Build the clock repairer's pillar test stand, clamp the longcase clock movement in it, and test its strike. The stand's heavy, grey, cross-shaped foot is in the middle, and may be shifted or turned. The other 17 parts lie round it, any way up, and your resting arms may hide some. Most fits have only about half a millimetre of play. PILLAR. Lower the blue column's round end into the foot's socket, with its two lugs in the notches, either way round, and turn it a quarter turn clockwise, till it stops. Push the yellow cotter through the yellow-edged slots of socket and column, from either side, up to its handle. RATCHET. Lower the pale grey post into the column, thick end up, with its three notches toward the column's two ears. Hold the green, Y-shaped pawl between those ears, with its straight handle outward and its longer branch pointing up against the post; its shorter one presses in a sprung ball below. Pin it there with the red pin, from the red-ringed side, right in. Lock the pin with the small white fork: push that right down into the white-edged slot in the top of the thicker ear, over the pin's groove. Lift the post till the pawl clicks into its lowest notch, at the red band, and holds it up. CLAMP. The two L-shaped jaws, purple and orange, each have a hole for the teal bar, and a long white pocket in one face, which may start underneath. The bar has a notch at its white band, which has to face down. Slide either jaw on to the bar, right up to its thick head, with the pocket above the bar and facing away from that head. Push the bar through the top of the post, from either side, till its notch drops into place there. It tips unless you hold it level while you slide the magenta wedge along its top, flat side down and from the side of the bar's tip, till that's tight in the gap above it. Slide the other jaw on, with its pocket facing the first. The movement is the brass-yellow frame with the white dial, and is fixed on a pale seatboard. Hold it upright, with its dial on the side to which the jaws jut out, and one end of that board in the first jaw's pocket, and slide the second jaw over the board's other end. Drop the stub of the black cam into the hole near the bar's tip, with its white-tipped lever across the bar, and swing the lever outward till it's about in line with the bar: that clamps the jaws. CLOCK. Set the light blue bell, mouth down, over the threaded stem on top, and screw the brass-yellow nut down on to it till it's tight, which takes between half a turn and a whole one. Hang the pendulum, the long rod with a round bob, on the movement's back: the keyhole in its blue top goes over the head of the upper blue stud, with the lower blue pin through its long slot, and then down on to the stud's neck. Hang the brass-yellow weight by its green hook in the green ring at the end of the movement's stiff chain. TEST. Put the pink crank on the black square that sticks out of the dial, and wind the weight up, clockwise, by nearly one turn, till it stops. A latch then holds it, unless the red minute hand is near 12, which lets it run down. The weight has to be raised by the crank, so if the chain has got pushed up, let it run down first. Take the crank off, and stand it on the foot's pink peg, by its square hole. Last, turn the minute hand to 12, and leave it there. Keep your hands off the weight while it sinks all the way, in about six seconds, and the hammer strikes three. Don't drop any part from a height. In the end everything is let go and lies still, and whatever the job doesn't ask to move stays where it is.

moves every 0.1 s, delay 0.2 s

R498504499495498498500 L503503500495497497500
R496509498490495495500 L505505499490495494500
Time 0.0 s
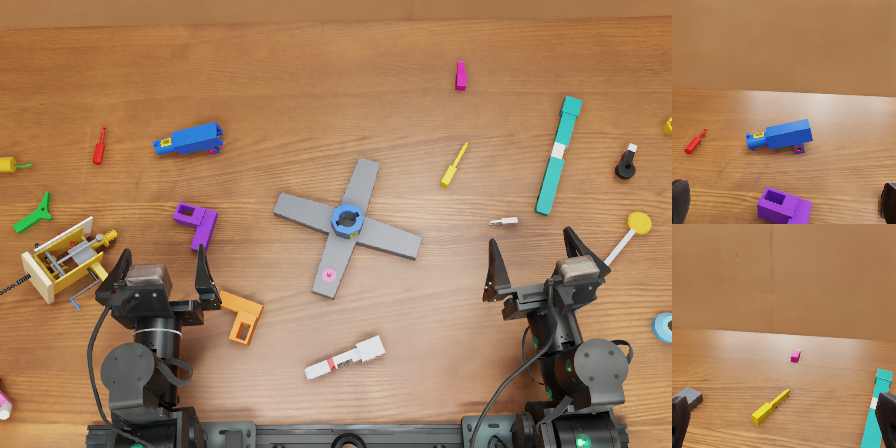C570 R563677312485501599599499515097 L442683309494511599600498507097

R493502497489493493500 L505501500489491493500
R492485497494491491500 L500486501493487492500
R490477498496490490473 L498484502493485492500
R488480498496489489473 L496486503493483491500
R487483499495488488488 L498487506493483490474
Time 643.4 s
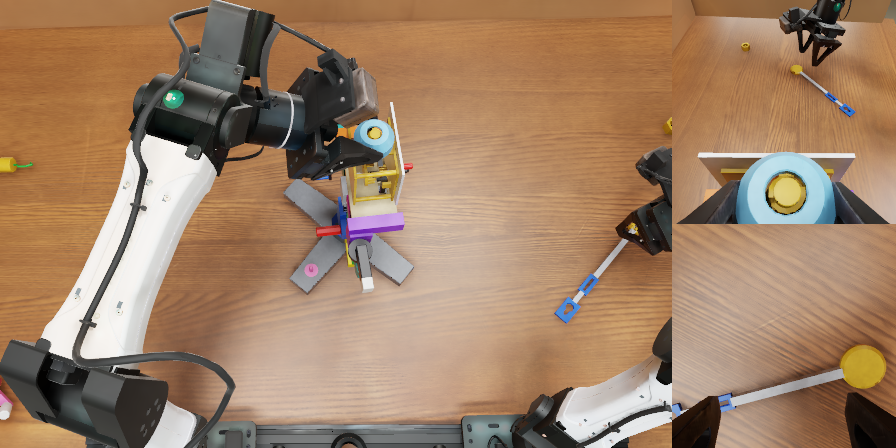C570 R613703326476594524586509549066 L511644329587549510511500401045

L500504500
L500504501
L500503501
L500504501
L499503502
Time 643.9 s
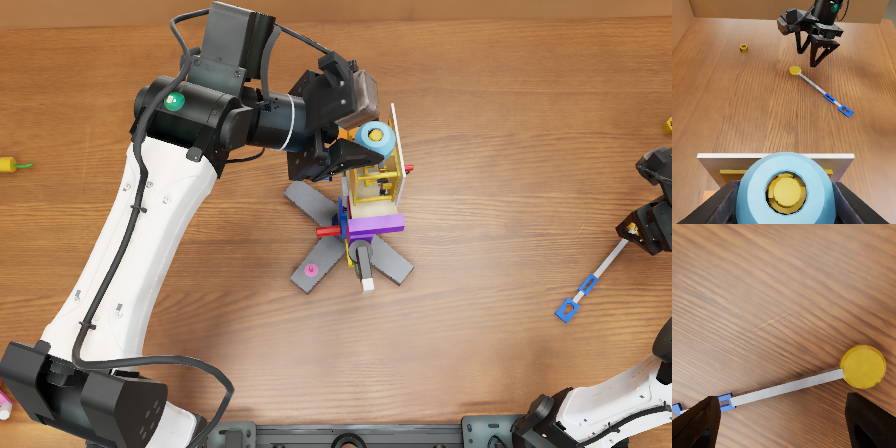C570 R613703326476594524586509549066 L512644329587549509510500401045

L499503502
L499500501
L500497500
L500494500
L500491501
L500491502
L501492503
L502492503
L502492503
L502492502502501498490
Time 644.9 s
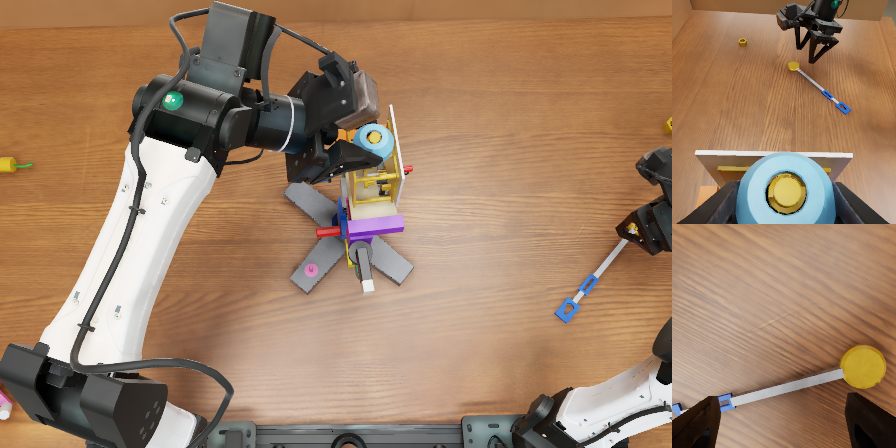C570 R613703326476594524586509549066 L511644328586550509511498401045

L502492500502502498490
L502493499501502498490
L502495498501502498490
L501497498
L501498498
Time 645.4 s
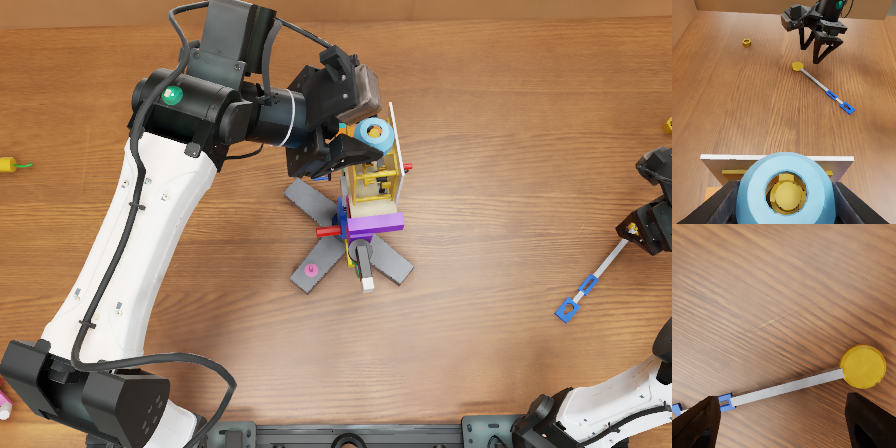C570 R613703326476594524586509549066 L511642329585551510512499401045

L501498499
hold
hold
hold
hold
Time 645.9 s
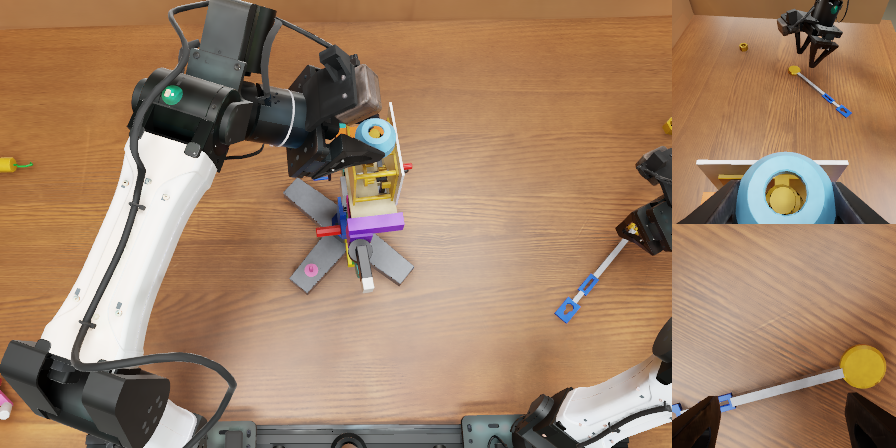C570 R613703326476594524586509549066 L512642329586550509511499401045

L499501501
L499503502500498501490
L498504503
L498505503500497501490
L498506502499497501490
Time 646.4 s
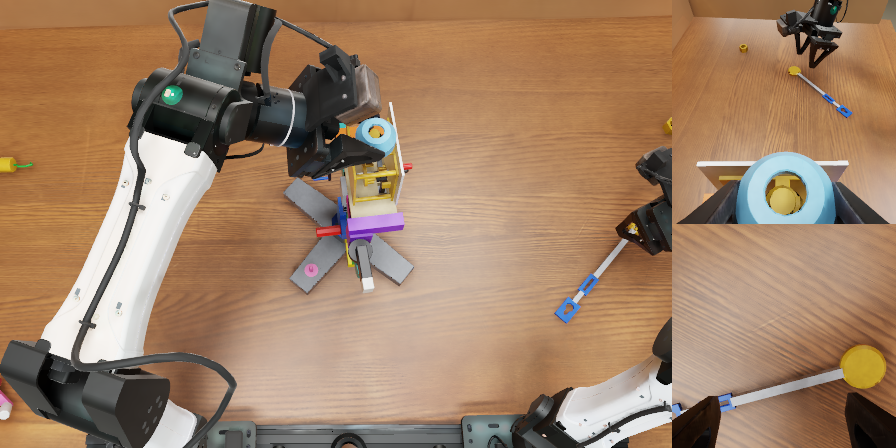C570 R613703326476594524586509549066 L512642329587549509510500401045

L497507500498497502490
L497508499497497502490
L497507499497497502490
L497507499497497502490
L497504499498498501490
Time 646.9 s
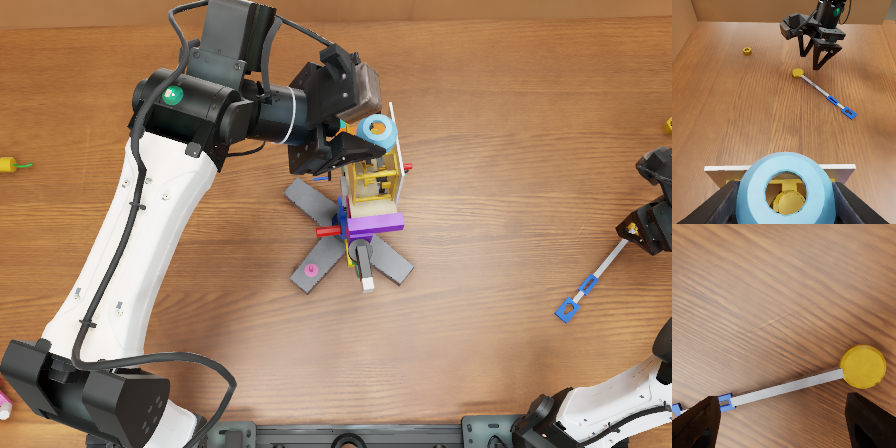C570 R613703326476594524586509549066 L512642330587549510511502401045

L498500499
L498499498
L498499499
hold
hold
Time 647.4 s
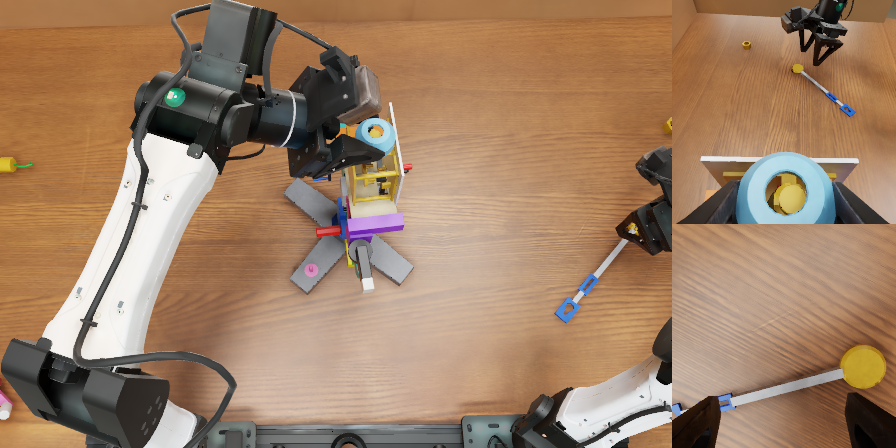C570 R613703326476594524586509549066 L512643329586550510512499401045

hold
hold
L500498499
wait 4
L500500499
L500501498
L501503498
L501504499
L501505501
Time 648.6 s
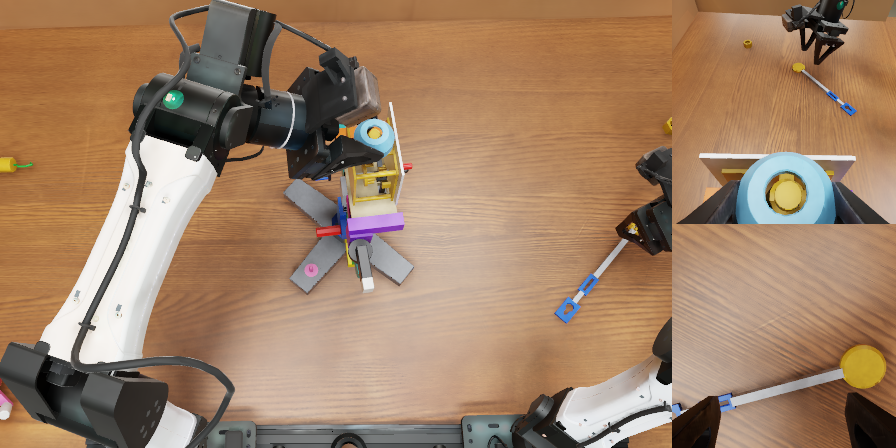C570 R613703326476594524586509549066 L511643329586550511513499401045

L501505501
L501505501
L501505502
L501505502
L501505502
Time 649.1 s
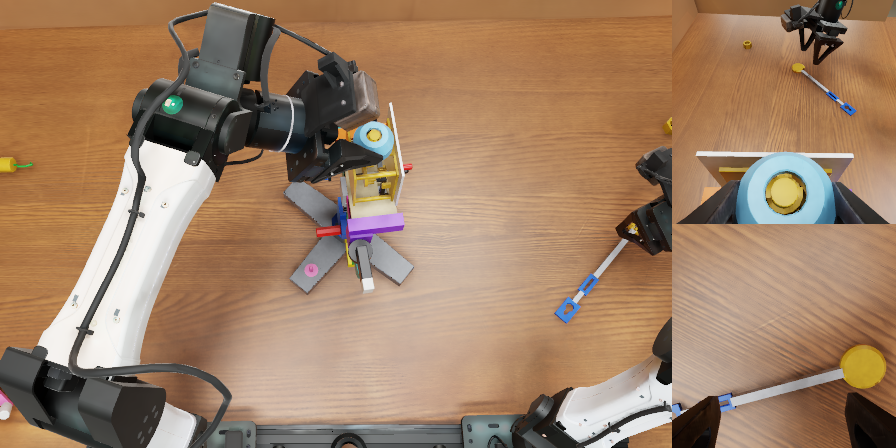C570 R613703326476594524586509549066 L511644328586550511512500401045

L501505502
L500505502
L500505502
L500505502
L500504502
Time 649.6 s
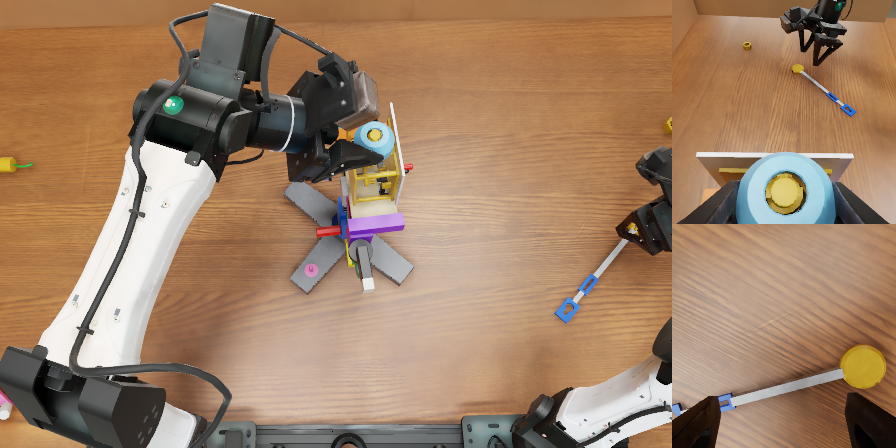C570 R613703326476594524586509549066 L511644329586549511512500401045

L500504502
L500504502
L500504502
L500504502
L500504502
L500504502
L500504502
L500500501
L500496499500500500490
L500494500
L500491500
L500491501
L500492501
L500491501
L500492501
L500492501
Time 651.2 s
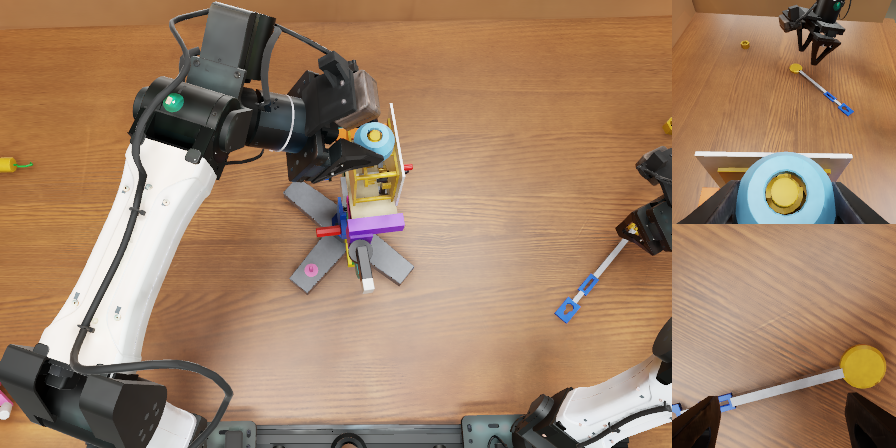C570 R613703326476594524586509549066 L511644328586550510512499401045

L500492501
L500492500
L501492499
L501492499
L501493499
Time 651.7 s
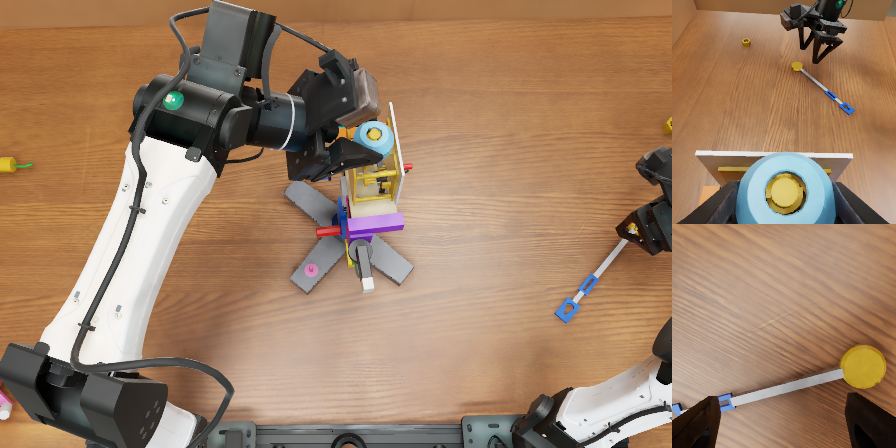C570 R613703326476594524586509549066 L511643329586551510513499401045

L501494498
L501496498
L501496498
L501497498
L501497498
L501497498
L500497498
L500498499
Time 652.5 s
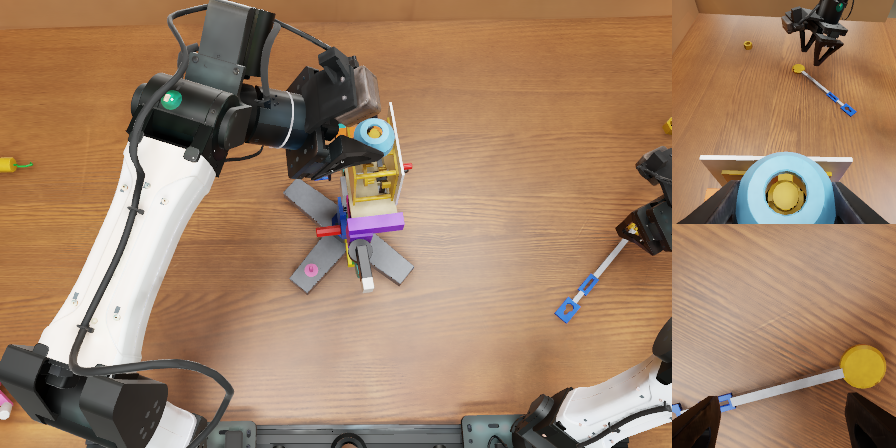C570 R613703326476594524586509549066 L511642329586550511513500401045

L500498499
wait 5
L500500500
L500501501
L500502501
L499504501
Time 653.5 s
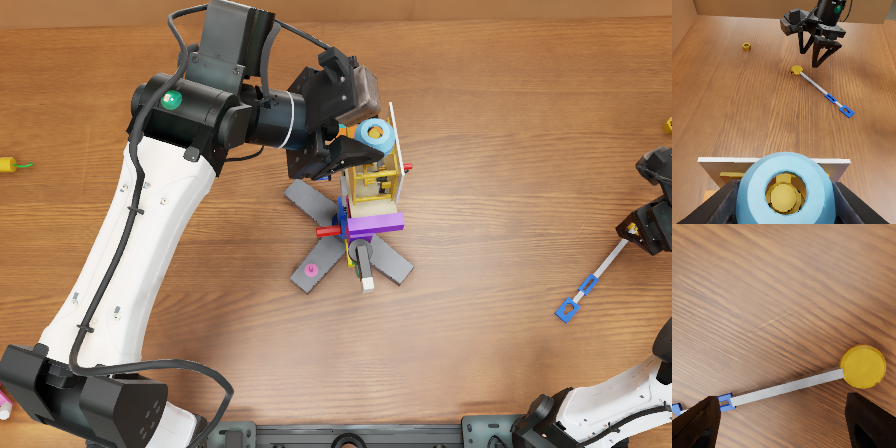C570 R613703326476594524586509549066 L511642329586549510512500401045

L499504501
L499505500
L499505500
L499505500
L499505500
L499505500
L499505500
L500505499
L500504499
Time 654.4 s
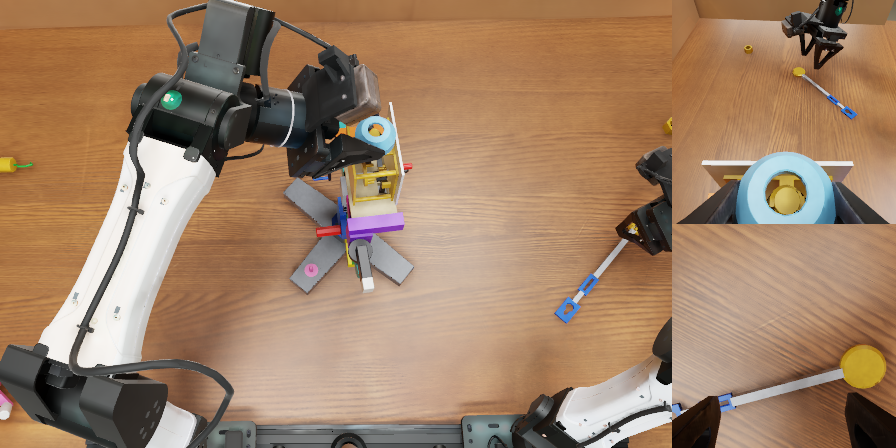C570 R613703326476594524586509549066 L512642329587549511512501401045

L500502500
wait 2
L500501500
L500502500
L500503500
L500504500
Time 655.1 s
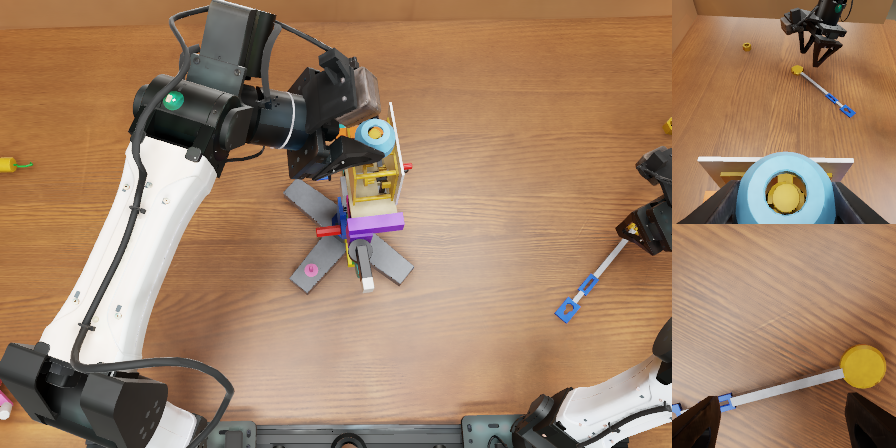C570 R613703326476594524586509549066 L512643329586549510512500401045

L500503499
L500504499
L499504500
L499504500
L499504501
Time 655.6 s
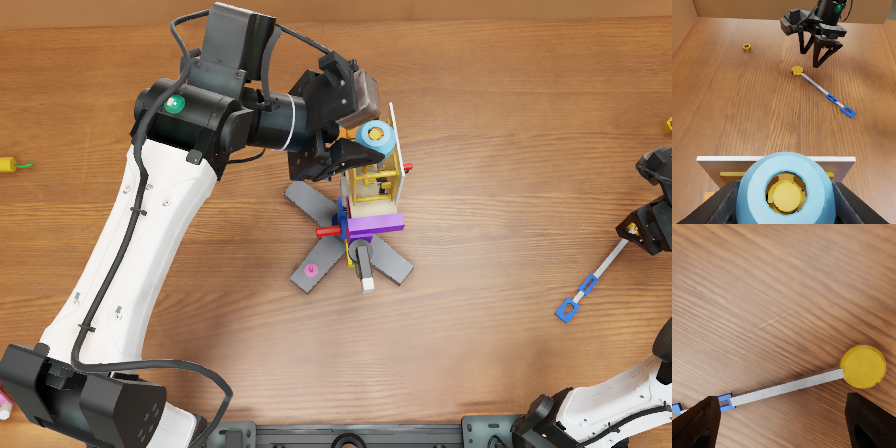C570 R613703326476594524586509549066 L512644329587549510512501401045

L500504501
L500504501
L499504501
L499504501
L499504501
L500504501
L500504501
L499504501
L499504501
L499504501
L499500501
L500496500
L500494500
L500491501
L500491503
L500491504
L501491504
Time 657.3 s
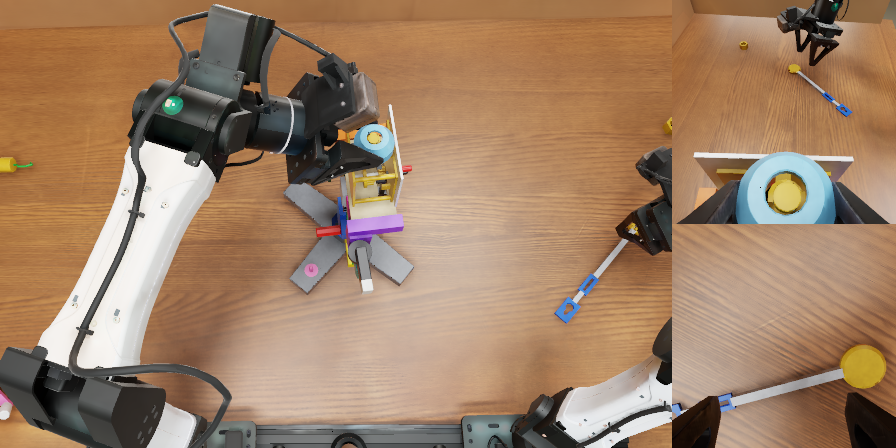C570 R613703326476594524586509549066 L511644328586550510512499401045

L502490503502501498490
L503489503502502497490
L503489502502502497490
L503491501502502497490
L503492499502502497490
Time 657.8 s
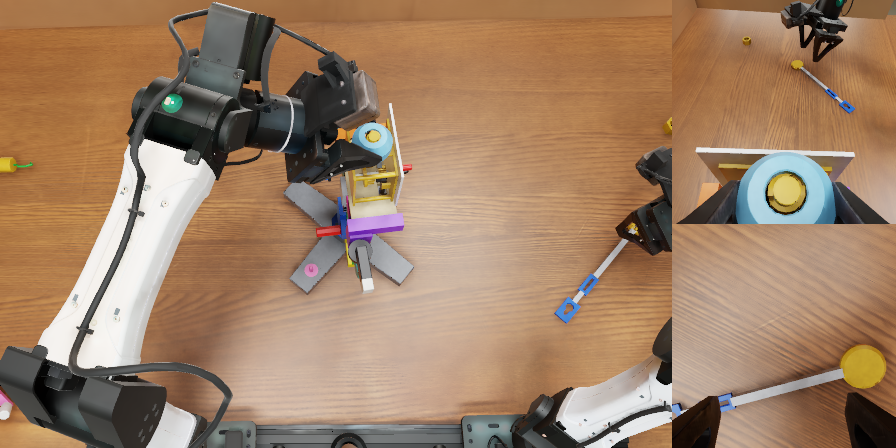C570 R613703326476594524586509549066 L511644328585551511513499401045

L502495499
L502496499
L501497500
L501498500
hold
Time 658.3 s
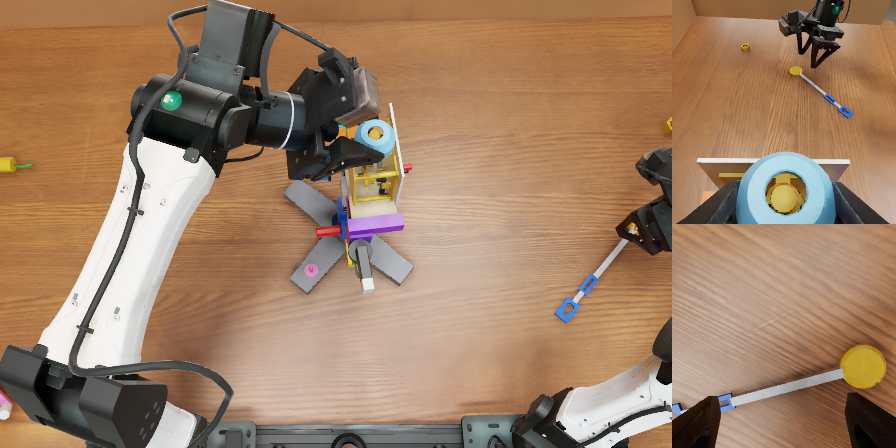C570 R613703326476594524586509549066 L511642328587549510512500401045

hold
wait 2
L499501500
L499502500501499501490
L499504500
L498506499499498502490
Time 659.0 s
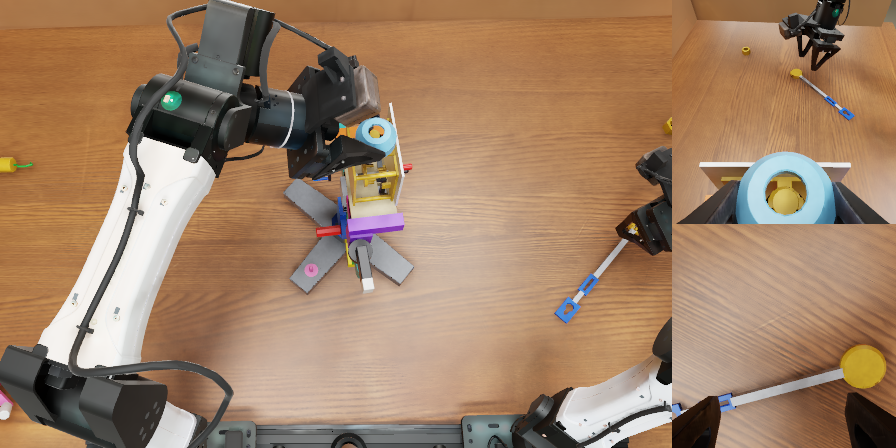C570 R613703326476594524586509549066 L512641329587548510511501401045

L497507498499498502490
L497507498498498502490
L497506498498498502490
L497505498499498502490
L497505498499498502490
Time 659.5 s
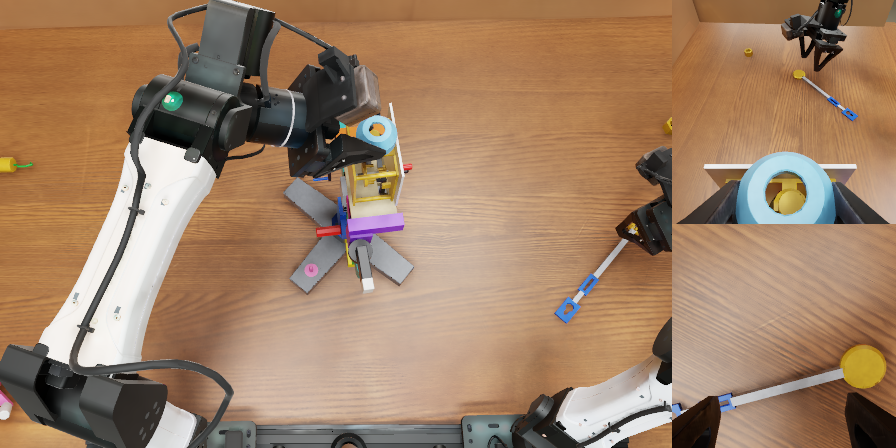C570 R613703326476594524586509549066 L512642329587548511511502401045

L498504498
L498500498
L499499498
hold
hold
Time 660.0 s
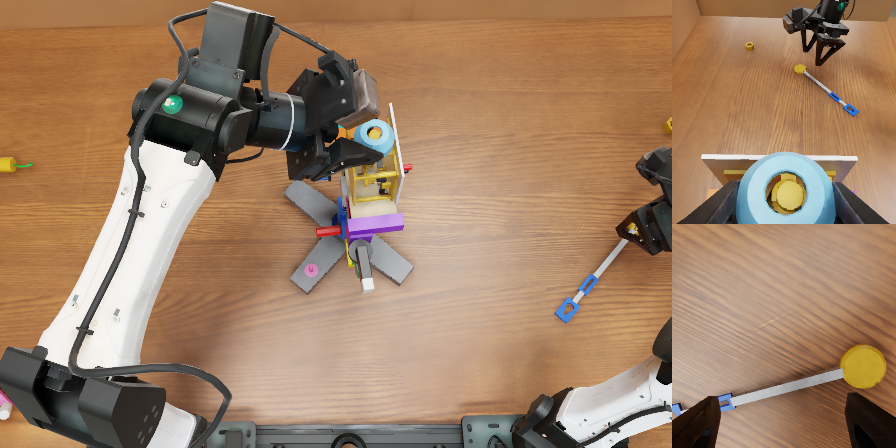C570 R613703326476594524586509549066 L511643329586550512513502401045

hold
hold
L501501499
L501502499
L501503500
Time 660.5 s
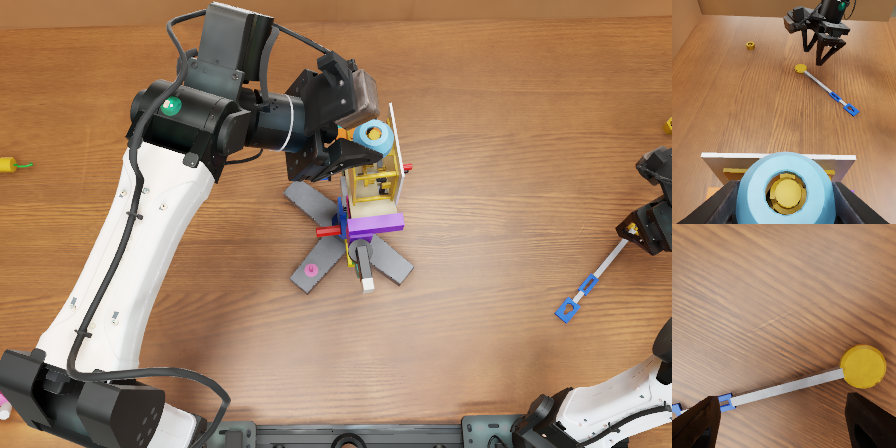C570 R613703326476594524586509549066 L511643329586550512513501401045

L501503500
L501504499
L501505499
L501505499
L501505500
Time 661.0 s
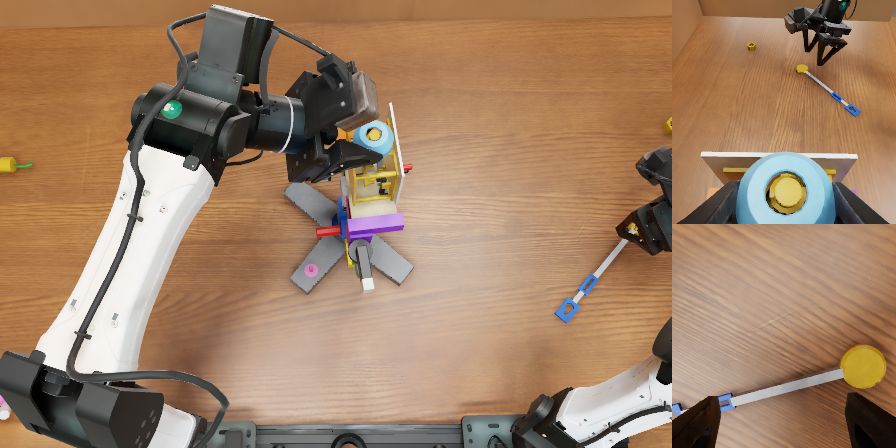C570 R613703326476594524586509549066 L511643329586549513513502401045

L501505500
L501505500
L501505500
L501505500
L501505500
L501504500
L501504501
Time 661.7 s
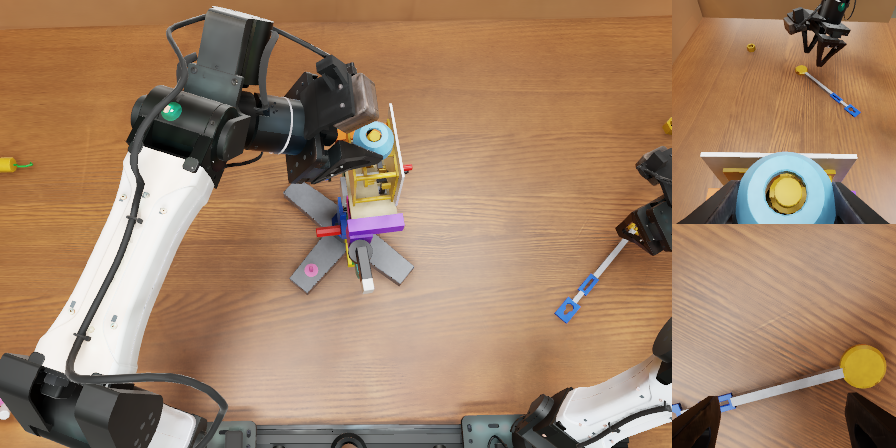C570 R613703326476594524586509549066 L511643329586549513513502401045

L500504501
L500504502
L500504502
L500504502
L500500501
L500496500
L500494500
L500490501
L500491503
L501491504
L501491503
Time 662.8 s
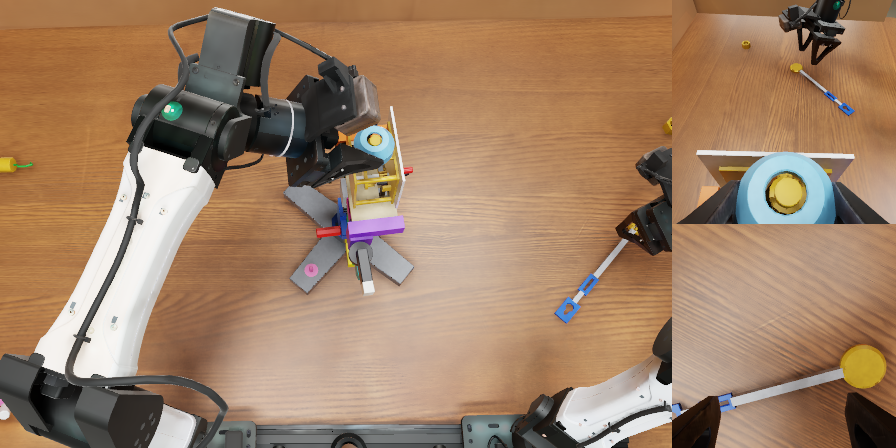C570 R613703326476594524586509549066 L511644327586550511513500401045

L501491503
L501491503
L501491503
L501491501
L501492500
L501493499
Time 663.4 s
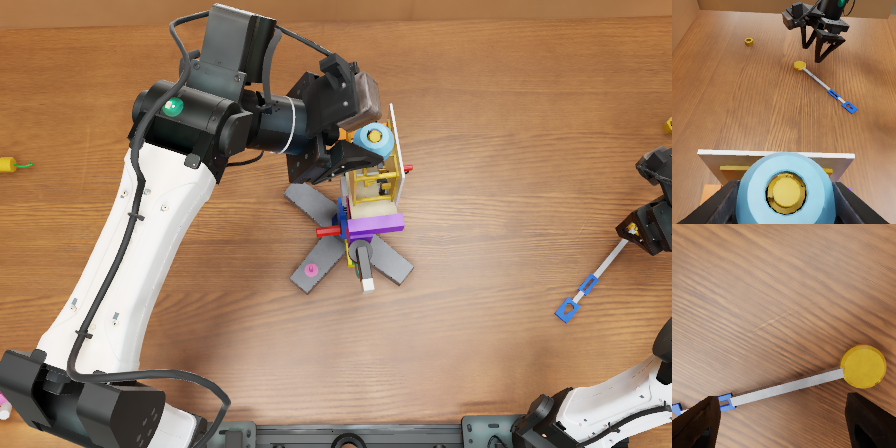C570 R613703326476594524586509549066 L511643328585551512514501401045

L501495498
L501496498
L501496498
L501497498
L501497498
L500498499
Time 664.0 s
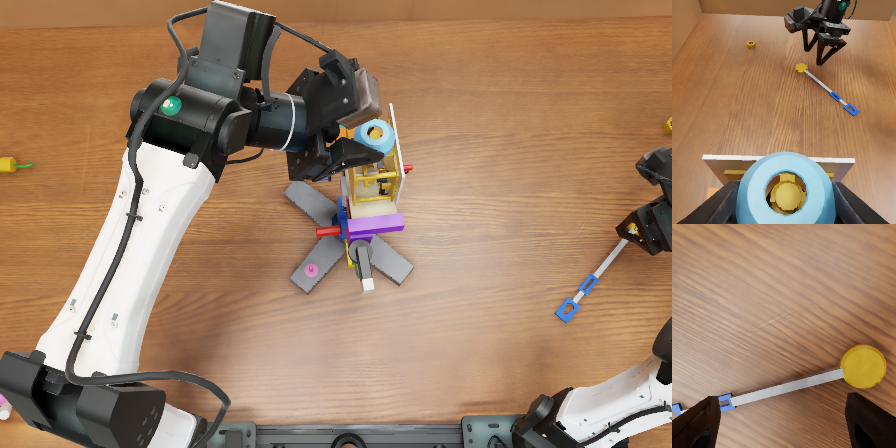C570 R613703326476594524586509549066 L511642329585550513514501401045

hold
hold
hold
hold
L499501501
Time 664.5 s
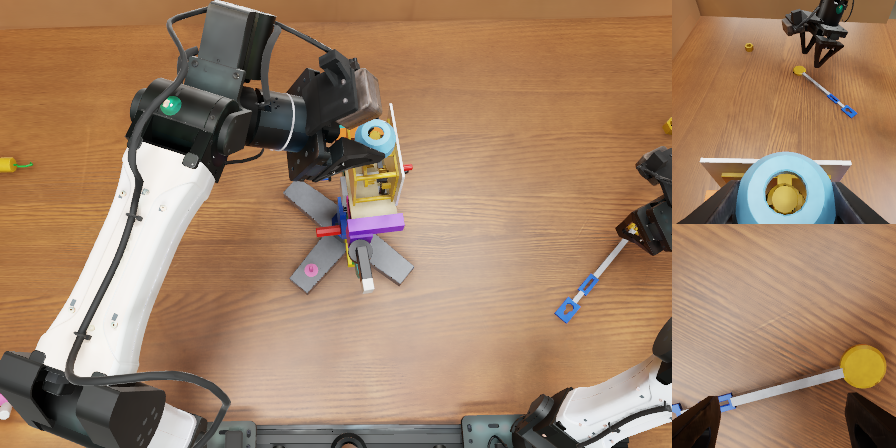C570 R613703326476594524586509549066 L512642328586550512513501401045

L499503501
L499504502
L498506502
L498506502
L498506501
L498507501
L498507501
L498507501
L498506500
L499504500
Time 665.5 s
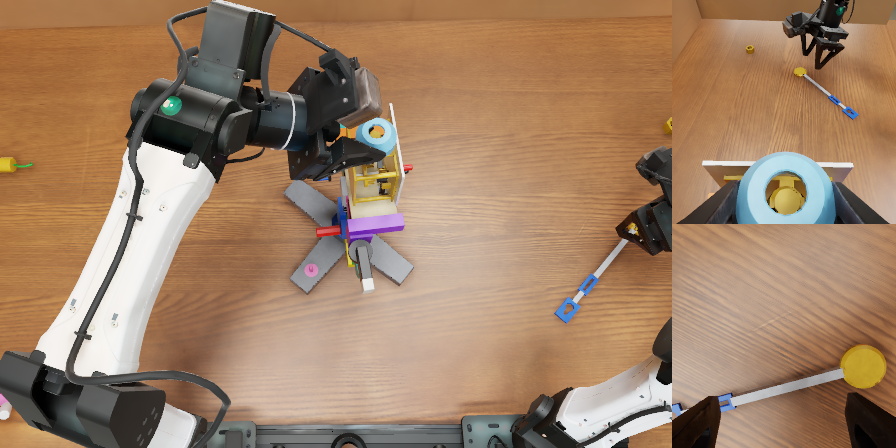C570 R613703326476594524586509549066 L512642328586549512513502401045

L499502500
hold
hold
hold
hold
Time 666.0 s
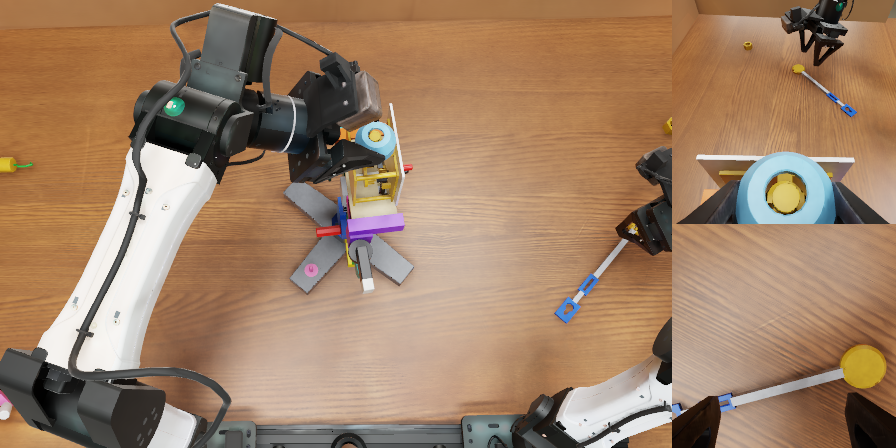C570 R613703326476594524586509549066 L512643328586550511513500401045

L499499500497500499490
L498499500493499498490
L498498500491499496490
L498498502489499495490
L498499503488499495490
L499500503486499495490
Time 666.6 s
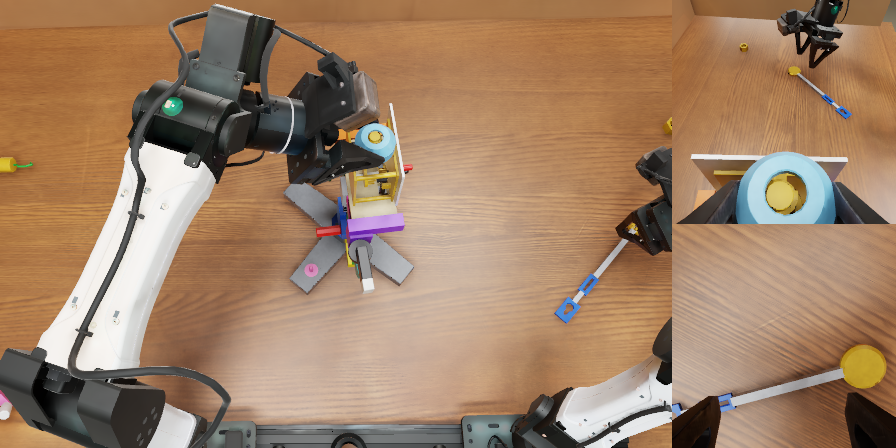C570 R613703326476594524586509549066 L511643327587548509512498401045

L500500504488499496490
L500500505489499496490
L500501505491499497490
L500502506493499498490
L500502506495498499490
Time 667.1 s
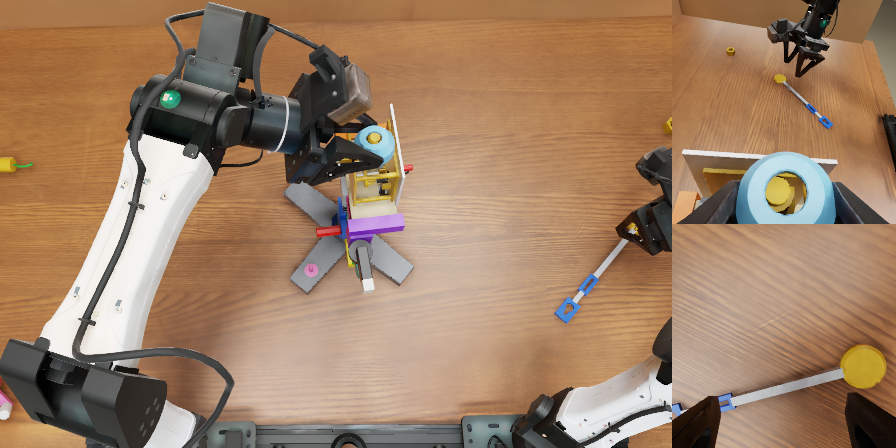C570 R613703326476594524586509549066 L511643327589544504511487401045

L499502506495498500490
L499502506496498500490
L499502506496498500490
L499502506496498500490
L499502506497498501490
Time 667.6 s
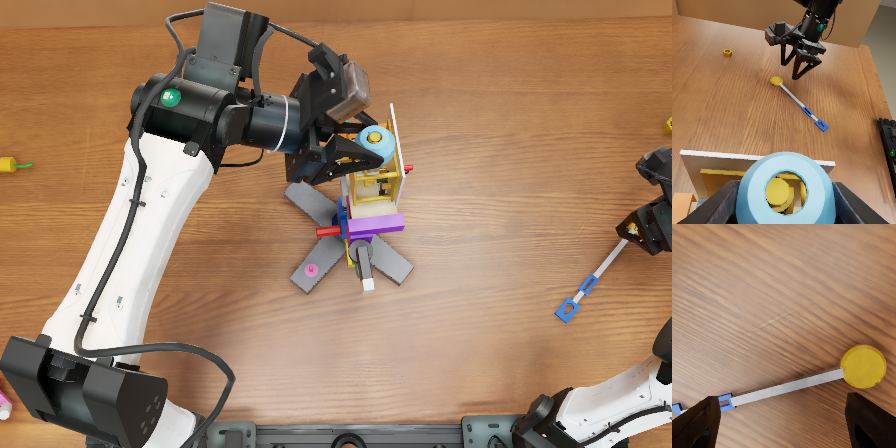C570 R613703326476594524586509549066 L511643327590543503510484402045

L499502504
L499501502
hold
hold
hold
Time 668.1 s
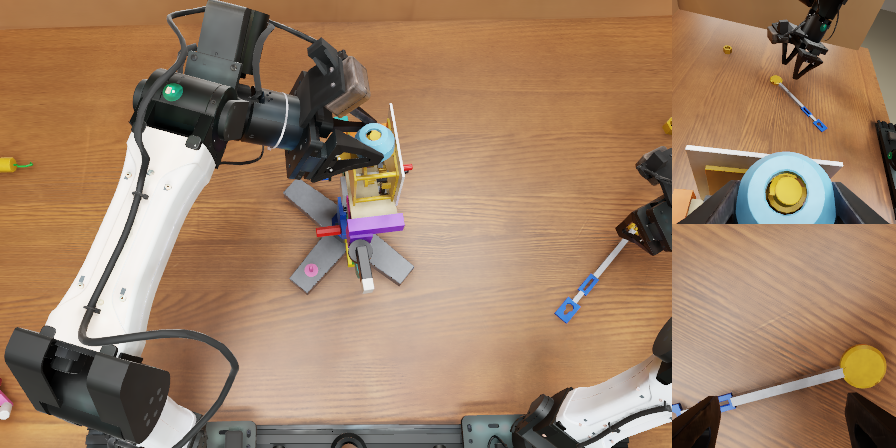C570 R613703326476594524586509549066 L511644328590543502512481403045

hold
hold
L501501499500501500490
L503502497499502500490
L503501497
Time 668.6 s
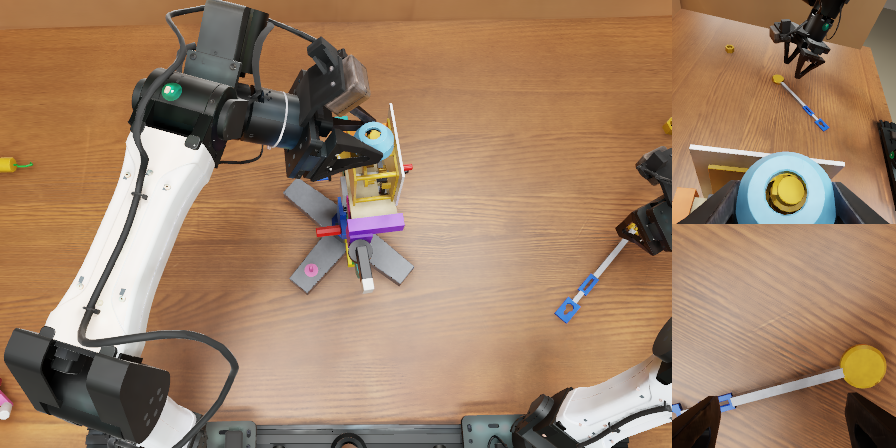C570 R613703326476594524586509549066 L511643328590544503512481403045

L504500497
L505500496
L505500495
L504501495502502500490
L504501496504502501490
L503502496506501502490
L503502496508501502490
L503503495509502503490
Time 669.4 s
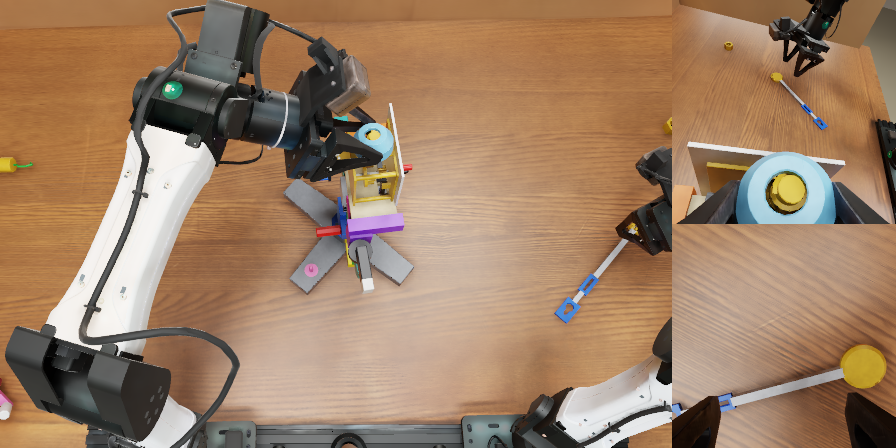C570 R613703326476594524586509549066 L511644328590544503513480403045

L503504493509502504490
L502505493511502505490
L502505493511502506490
L501506494511501506490
L502507494511501506490
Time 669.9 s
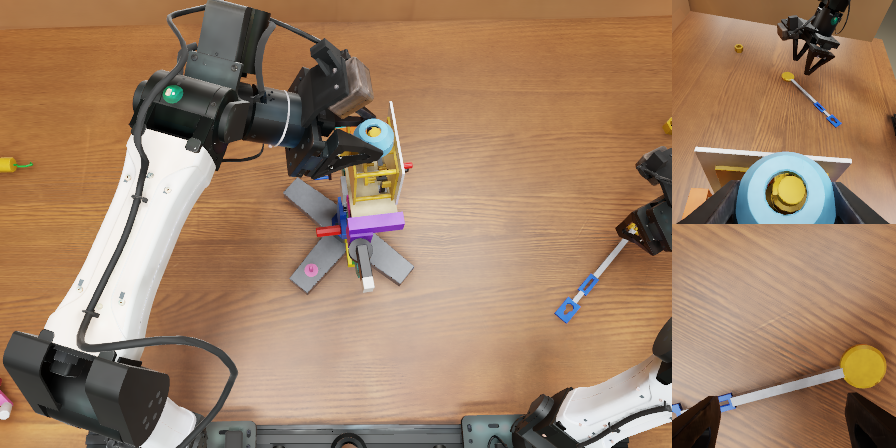C570 R613703326476594524586509549066 L511644330588546507514489402045

L501507494509501505490
L501507494506501504490
L502507494504502503490
L502508493503502503490
L502508493502502503490
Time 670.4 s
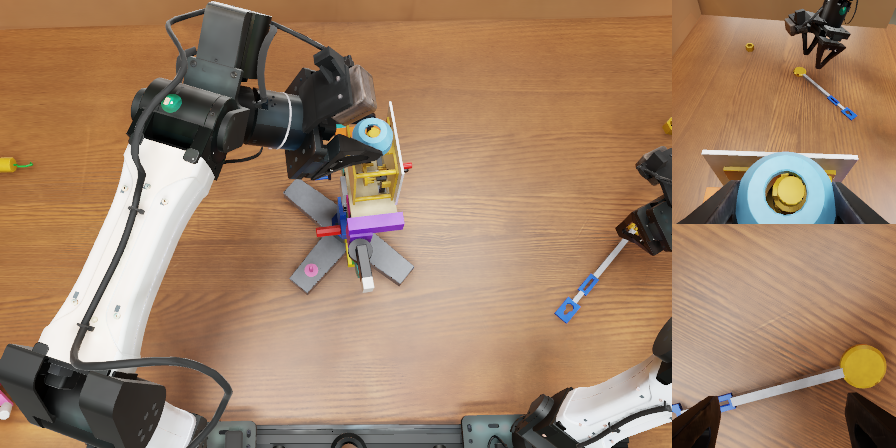C570 R613703326476594524586509549066 L511644330587548511514498401045

L502508494502501503490
L502508495501501503490
L501507498
L500506500
L500506500
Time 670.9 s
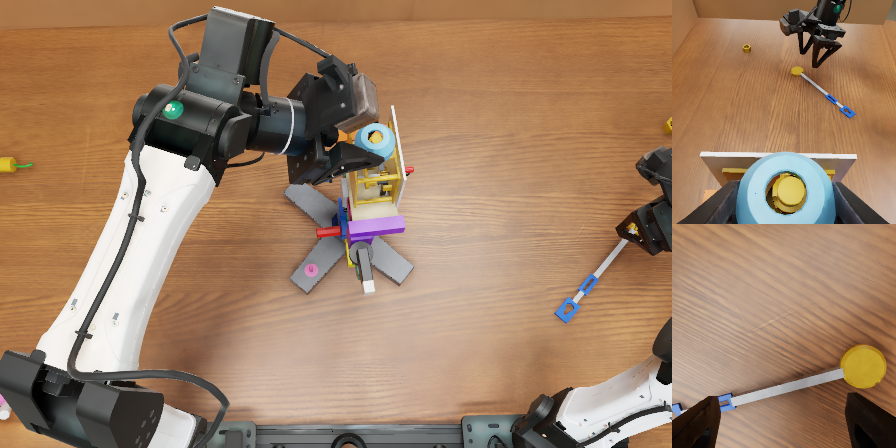C570 R613703326476594524586509549066 L512644328587548511512501401045

L500506500
L500506501
L499506501
L499506501
L499505502
L499505502
L499505502
L499505502
L499505502
L499505502
L500503501497499500490
L500501499494499500490
L499501500492498499490
L499501501490498498490
L500501502489498497490
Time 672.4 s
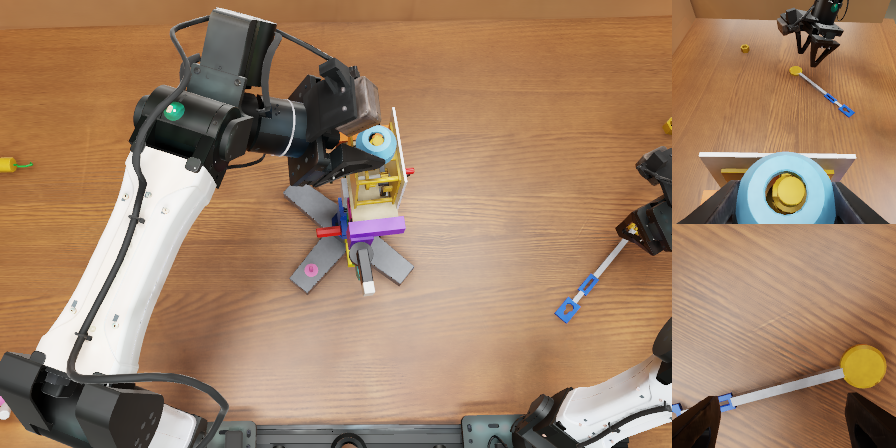C570 R613703326476594524586509549066 L512644327587549510511501401045

L500501503489499496490
L500500502488499495490
L500500502488500494490
L501500501489500495490
L501500501491500496490
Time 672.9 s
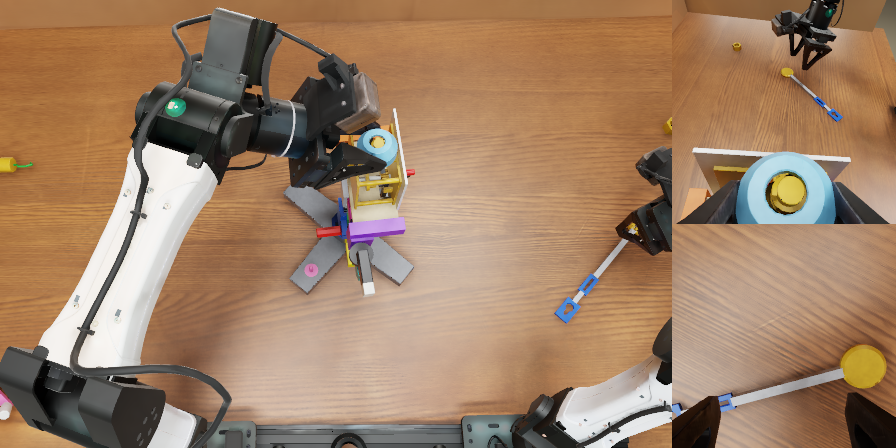C570 R613703326476594524586509549066 L512644326588547507512492401045

L501500501493499497490
L501500500495499498490
L502500500495500498490
L502500499496500498490
L502500498496500498490
